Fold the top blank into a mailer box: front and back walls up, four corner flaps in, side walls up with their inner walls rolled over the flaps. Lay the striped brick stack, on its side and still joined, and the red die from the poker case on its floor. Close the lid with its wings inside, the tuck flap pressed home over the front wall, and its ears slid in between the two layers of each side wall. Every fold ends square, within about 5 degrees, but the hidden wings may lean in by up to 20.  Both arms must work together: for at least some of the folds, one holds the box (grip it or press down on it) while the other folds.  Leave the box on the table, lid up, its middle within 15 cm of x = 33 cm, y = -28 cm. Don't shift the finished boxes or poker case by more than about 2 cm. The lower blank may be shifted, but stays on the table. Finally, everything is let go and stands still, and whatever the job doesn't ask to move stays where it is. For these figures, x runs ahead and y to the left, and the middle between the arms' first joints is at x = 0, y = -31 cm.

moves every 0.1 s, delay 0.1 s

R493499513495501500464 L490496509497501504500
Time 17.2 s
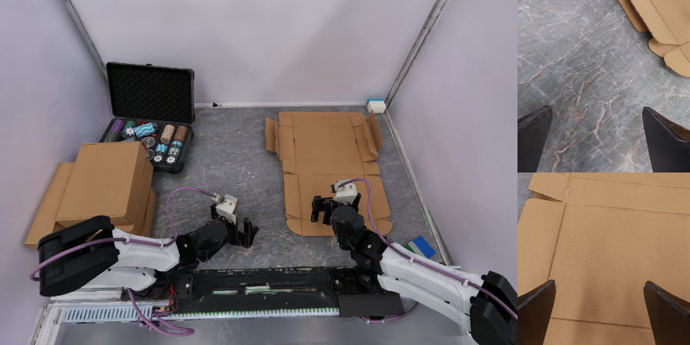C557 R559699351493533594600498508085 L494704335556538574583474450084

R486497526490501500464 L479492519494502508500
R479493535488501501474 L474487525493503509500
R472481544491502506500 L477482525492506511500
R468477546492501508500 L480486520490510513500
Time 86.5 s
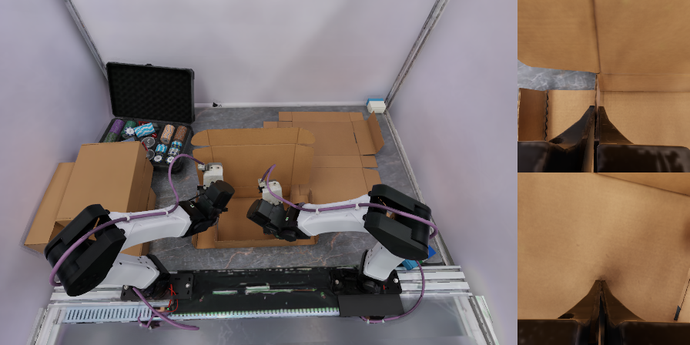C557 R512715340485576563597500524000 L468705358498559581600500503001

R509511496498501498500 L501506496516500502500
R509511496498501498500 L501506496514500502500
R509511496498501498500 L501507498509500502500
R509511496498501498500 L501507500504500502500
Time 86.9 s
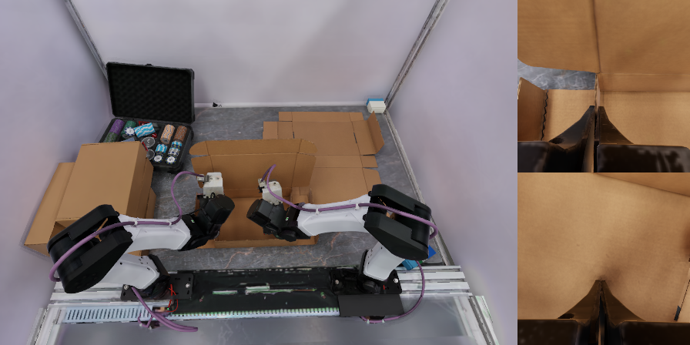C557 R512715340484576563597500524000 L469705356497545589600500503001

R509511496498501497500 L500507500
R510511496498501497500 L500507499
R510511496498501497500 L500507498
R510511496498501497500 L499507498
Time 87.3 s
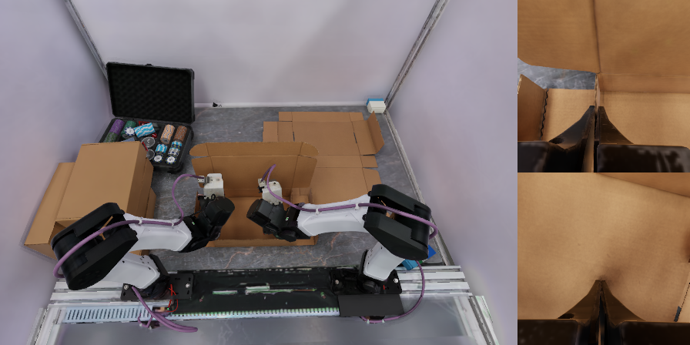C557 R512715341484576564597500524000 L469705357497543590600500503001

R510511496498501497500 L499507498
R510511496498501497500 L499507498
R510511496498501497500 L499506497
R510511495498501497500 L499506497
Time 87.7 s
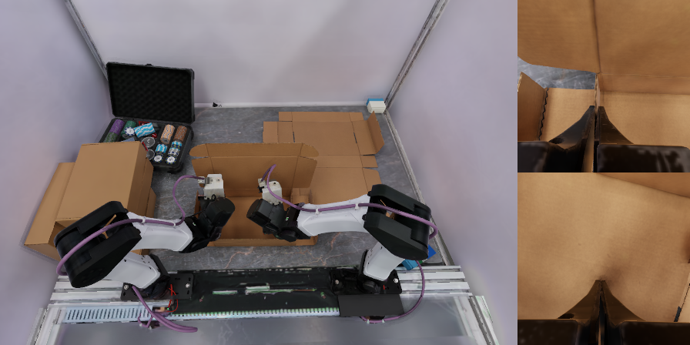C557 R512715341484575564597500524000 L469706357497541591600499504001

R511511495498501497500 L499506497498501502500
R511511495497501497500 L499506497498501502500
R511511495497501497500 L499506497498501502500
R511511495497501496500 L498505497498501502500
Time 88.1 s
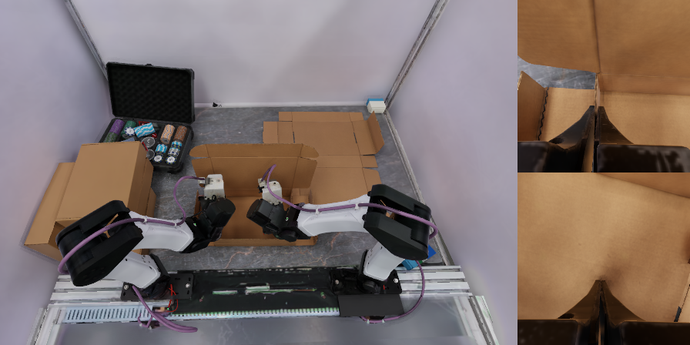C557 R512715341484575564597501524000 L469706357496540591600499504001

R510511495497501496500 L498505497498501502500
R510511495497501496500 L498505497498501502526
R511511495497501497500 L498505497498501502526
R511511495497501497500 L498503498498500501522
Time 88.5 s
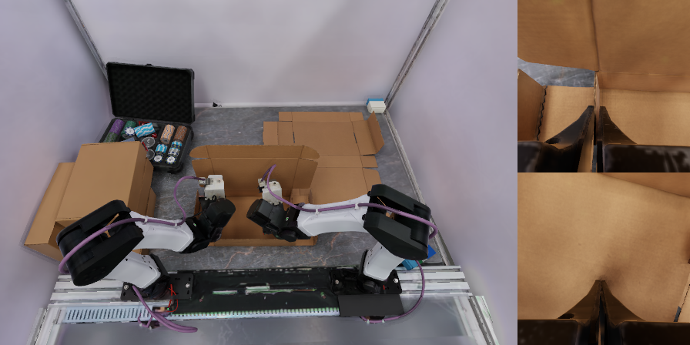C557 R512715341484575564597501524000 L469708356497543590600502502014

R511511495497501497500 L501493504502498498500
R510511495497501497500 L504487507504497495500
R510511494497500497500 L504486508505497495500
R510511494497500497500 L504486508505497495500
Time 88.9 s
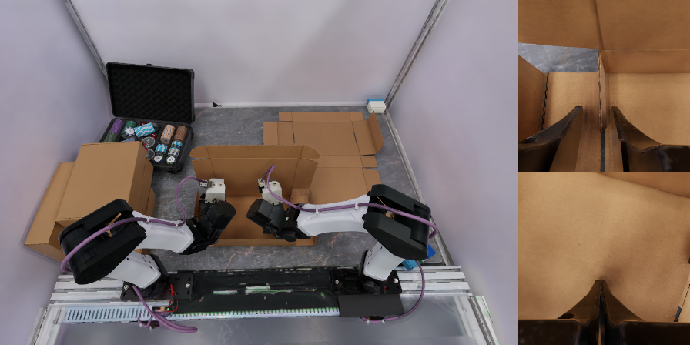C557 R512715341484575564597501524000 L468711354497546589600506501026

R510491492497501497500 L504469504502498495500
R510471490498501497500 L504452501500498496500
R510452488498504497500 L502443497494498497500
R506433489500506499500 L496451491487499500500
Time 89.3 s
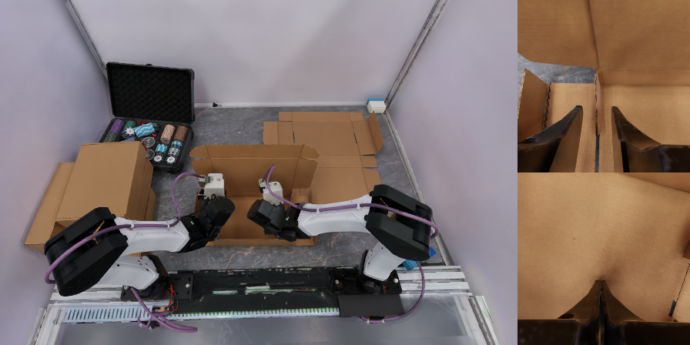C557 R514714339487578562597498524000 L470700356499543590600499501026

R503428495503508502540 L483477481479500506524
R510434497504510501540 L474496474474502509524
R527453500504511498540 L463510470473502509518
R538464504504511497512 L458515468473503507500
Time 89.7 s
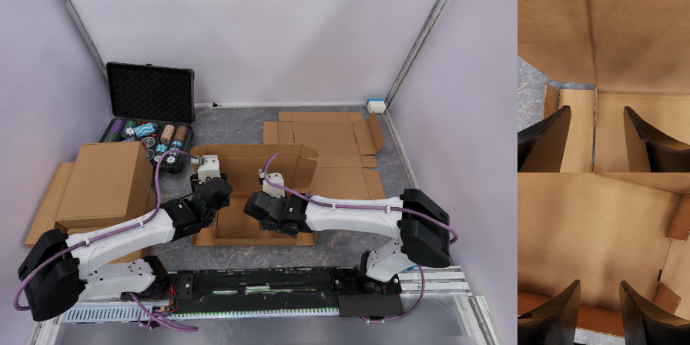C557 R513697336488579560598500520040 L468686354500552585600497502049

R547475508506511499508 L456518466475503504500
R551480512507510500500 L458518466477504503500
R549488514507510500500 L467517470481505503500
R550493515506509499500 L481517477485506503500
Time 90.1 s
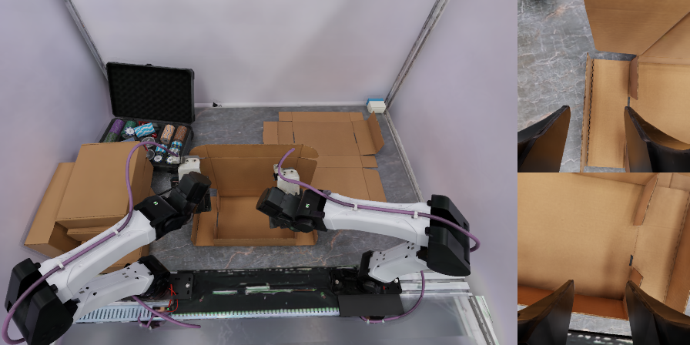C557 R524692335492579561599500513050 L455687348498567575600498505050

R548494515506507498500 L492517483488506503500
R547495514506506498500 L497516488491505503500
R545493513506505500500 L498513491493504503500
R544494513506504500500 L497512493494502503500
